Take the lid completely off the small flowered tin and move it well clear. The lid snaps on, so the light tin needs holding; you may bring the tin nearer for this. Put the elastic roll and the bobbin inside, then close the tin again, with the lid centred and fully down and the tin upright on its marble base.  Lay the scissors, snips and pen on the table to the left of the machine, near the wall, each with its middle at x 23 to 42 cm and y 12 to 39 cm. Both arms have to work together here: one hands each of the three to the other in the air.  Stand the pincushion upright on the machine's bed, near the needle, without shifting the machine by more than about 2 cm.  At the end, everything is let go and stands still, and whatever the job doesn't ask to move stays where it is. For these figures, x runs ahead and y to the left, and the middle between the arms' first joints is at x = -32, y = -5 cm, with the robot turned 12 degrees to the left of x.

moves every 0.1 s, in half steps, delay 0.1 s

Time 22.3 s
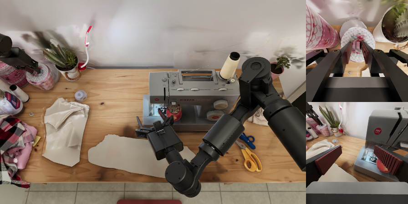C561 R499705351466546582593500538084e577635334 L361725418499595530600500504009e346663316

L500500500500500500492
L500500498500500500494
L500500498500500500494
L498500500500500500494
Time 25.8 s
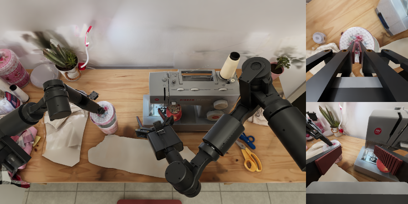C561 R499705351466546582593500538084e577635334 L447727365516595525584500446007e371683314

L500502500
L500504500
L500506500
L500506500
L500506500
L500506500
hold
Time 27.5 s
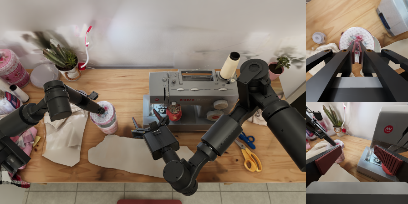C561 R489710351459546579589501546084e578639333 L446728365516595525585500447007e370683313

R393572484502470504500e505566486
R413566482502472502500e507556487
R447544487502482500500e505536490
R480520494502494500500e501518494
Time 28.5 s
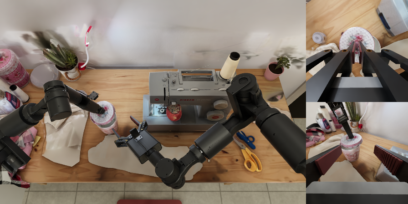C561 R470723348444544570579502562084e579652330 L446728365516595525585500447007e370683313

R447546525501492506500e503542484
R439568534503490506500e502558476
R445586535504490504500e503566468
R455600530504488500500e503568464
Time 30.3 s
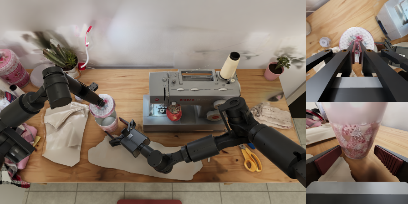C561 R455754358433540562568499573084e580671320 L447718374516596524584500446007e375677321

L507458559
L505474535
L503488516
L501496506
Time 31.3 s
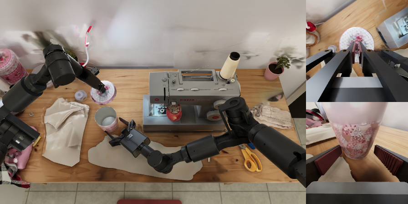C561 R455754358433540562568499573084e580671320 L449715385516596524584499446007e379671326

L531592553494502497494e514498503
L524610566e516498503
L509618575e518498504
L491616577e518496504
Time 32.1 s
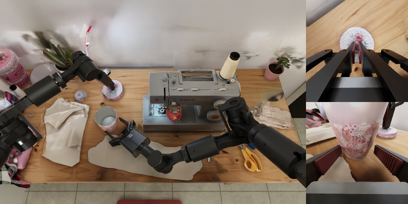C561 R455754358433540562568499573084e580671320 L450753411516596524585500447007e384670327

hold
hold
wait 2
L502502500
L500504500
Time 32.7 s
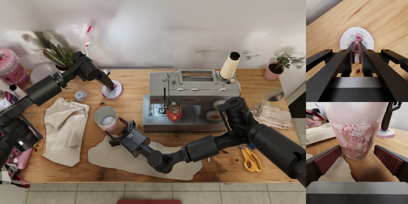C561 R455754358433540562568499573084e580671320 L450753411516596524585499447007e384670327

L500504500
hold
L500504500
L500504500
L500506500
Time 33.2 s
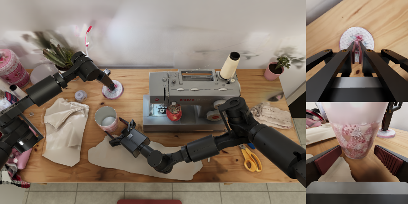C561 R455754358433540562568499573084e580671320 L451754411516596524585499447007e384670327

L500504500
L500504500
L500504500
L500506500
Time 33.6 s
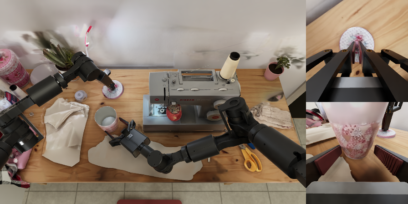C561 R455754358433540562568499573084e580671320 L451754411516596525585499447007e385670327

L500504500
L500504500
L498506500
L500500500
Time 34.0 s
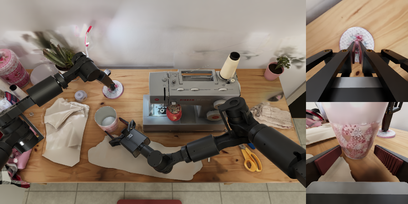C561 R455754358433540562568499573084e580671320 L451754411517595525585499447007e385670327

L500500500
L500500500
hold
L500500500500500500518
L498502498500500500518
L498502498500500500516
hold
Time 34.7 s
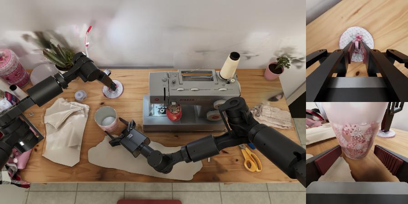C561 R455754358433540562568499573084e580671320 L451755411517595525585499447024e385670327

hold
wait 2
R505494494 L498488500
R511488489 L494476499502502498500
R511488489 L494476499
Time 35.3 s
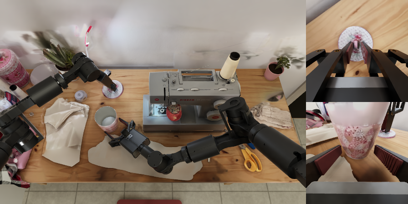C561 R454752356433540562568500574084e580671321 L451752411517595525584499446024e383670327

R513488493502500502500 L486480497502504498540
R511486491 L480482494502506498540
R511486491502500502500 L478480494502508498540
R511486491502500504500 L478480494504508496529
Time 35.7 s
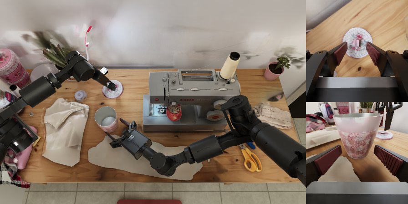C561 R456749355432539563568500574084e583671322 L448748410519595526582499442065e378670326

R511486489 L478478496504506496517
R513488489502500502500 L476480494502506496508
R509490493 L482484496502506498500
R520470482507502507500 L457470488509514493500
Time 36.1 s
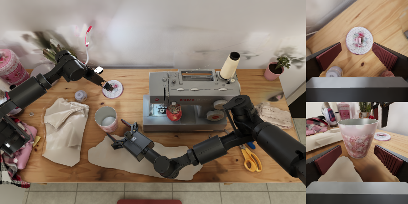C561 R458747353431537563568501574084e585671322 L444744409523593527579499438081e368670323

R531448469511502511500 L432452480513526489500
R533448465511500511500 L418448476513526489500
R529450471509500511500 L418450478513524487500
R522462478507500509500 L439464484509516491500
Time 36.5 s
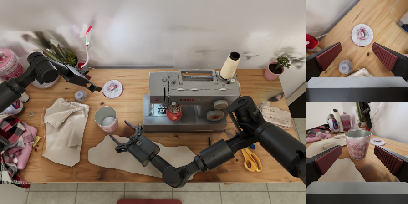C561 R464736347429526566568500573084e589673322 L430734404537588530564500423081e352670315

R515474485505500507500 L459480490505508494500
R509488493 L482490494
R502498496 L492498497
hold
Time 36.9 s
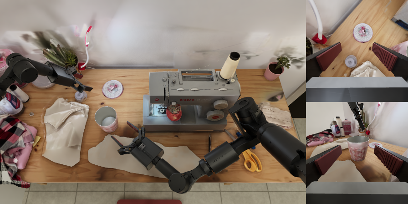C561 R466732345429522567568500573084e591674322 L425731403540586531561500421081e344669310

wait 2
L496506498500496502500e500504496
L485522491498486502500e499518484
L472540479496476504500e497536466
L458548472498466504500e497548449
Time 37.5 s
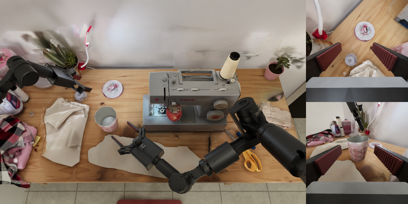C561 R467732345429522567568500573084e591674322 L422735402535587534569500428081e343672306

L451548467500460502500e496556435
L443540467502456500500e496554429
L442530471502458498500e496546433
L452518477502466498500e497534445
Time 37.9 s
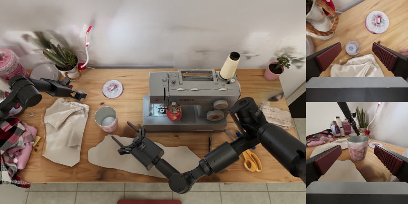C561 R467732345429522567568500573084e591674322 L410742396523587544588500453081e343681295

L469510485502478500500e499520466
L487504493502492500500e499508484
L498502498
hold
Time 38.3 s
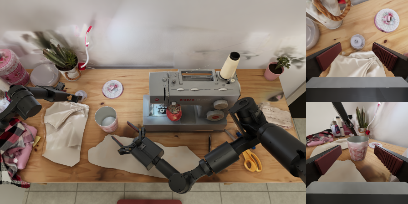C561 R467732345429522567568500573084e591674322 L406744394519586547593500462081e343685289

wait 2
L507526515e512506505
L521578538e535520511
L525592538e541524514
L512550517e523512508
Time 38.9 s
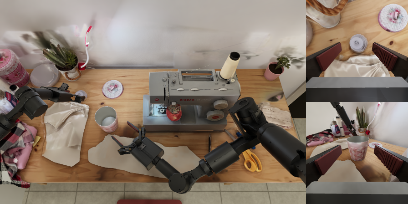C561 R467732345429522567568500573084e591674322 L409756399519587546593500463081e346687290

L506510505
hold
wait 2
L500500500500500500495
L500500500500500500495
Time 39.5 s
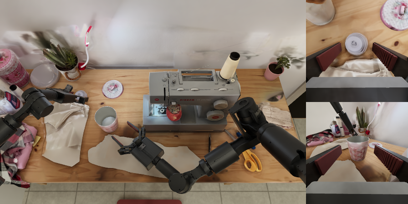C561 R467732345429522567568500573084e591674322 L410758400519587546593499463081e348688291

L500500500500500500492
L500500500500500500492
L500500500500500500492
L500500500500500500492
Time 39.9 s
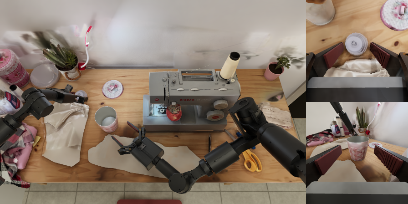C561 R467732345429522567569500573084e591674322 L410758400519587546593499463068e348688291

L500500500500500500492
L500500500500500500492
L500500500500500500492
L500500500500500500492
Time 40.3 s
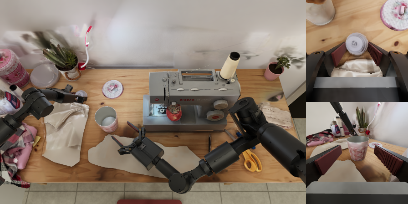C561 R467732345429522567569500573084e591674322 L410758400519587546593499463057e348688291

L500500500500500500492
L502500500500500500495
L500500500500500500506
L500484500
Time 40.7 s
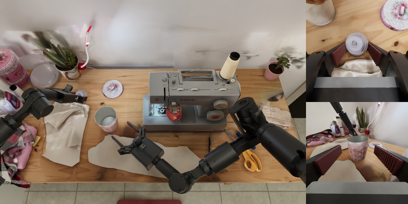C561 R467733345429522567568500573084e591674322 L410758400519587546593499463057e348688291

L500468500
L502432498498502502500
L507404495
L515386491494504503500
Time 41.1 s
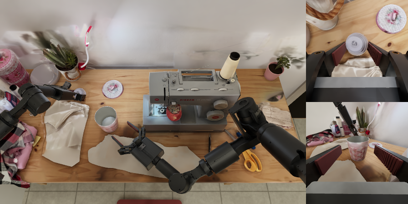C561 R467733345429522567568500573084e591674322 L410745399519587545592500461057e348685296

L522386484489506507500
L524388484489506507500
L526390484489506505500
L519418490494504503500
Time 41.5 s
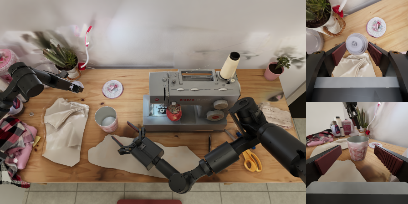C561 R467733345429522567568500573084e591674322 L414723395516592536591501458057e351677308

L513446495496502502500
L506478499
L504492502
hold
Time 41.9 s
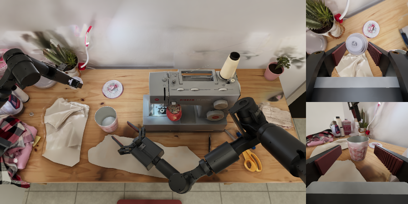C561 R467733345429522567568500573084e591674322 L416716394516593534590501457057e355673315

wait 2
L528510480492504501500e519500512
L595532430476510504500e567500538
L656542374461516510500e619492561
L669526347456522520500e652478570
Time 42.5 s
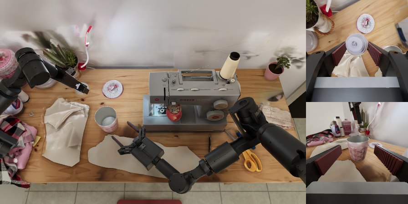C561 R467733345429522567568500573084e591674322 L432722380513598518588496453057e365672320

L631502362465524527500e645466558
L581490409482518522500e603470536
L536492463495508510500e547486514
L507496493
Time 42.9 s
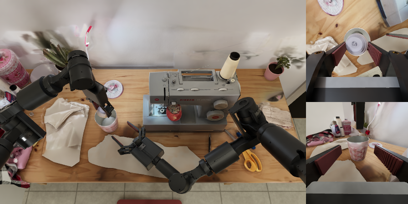C561 R467733345429522567568500573084e591674322 L451722360501600500582500443057e386668329

hold
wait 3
L502532502e497510494
L501600506e486536475
L494650503e478556458
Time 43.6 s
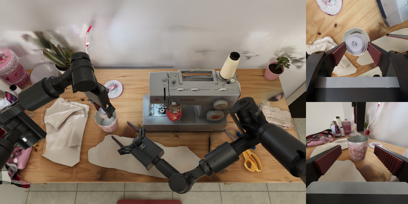C561 R467733345429522567568500573084e591674322 L452730361501600501583500444057e385670327

L488628497e481546464
L491564493e492522481
L496514496
hold
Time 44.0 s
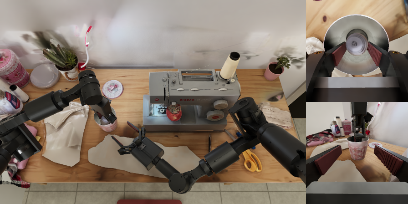C561 R467733345429522567568500573084e591674322 L449747361500600500583500444057e383677322

hold
hold
L500500500500502500514
L500500500500500500505
hold
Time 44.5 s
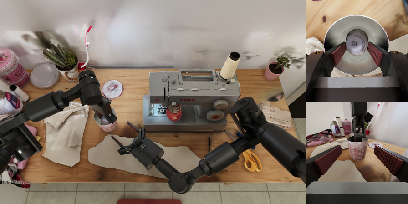C561 R467733345429522567568500573084e591674322 L450747360500600500583500444059e383677322

hold
hold
hold
hold
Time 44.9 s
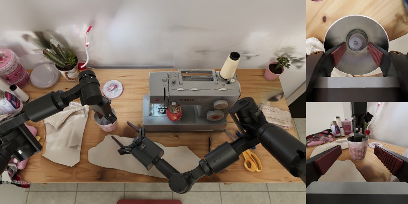C561 R467733345429522567568500573084e591674322 L450747360500600500583500444059e383677322

L500500500500500500495
L500500502500500500495
L500500500500500500492
L500500500500500500492
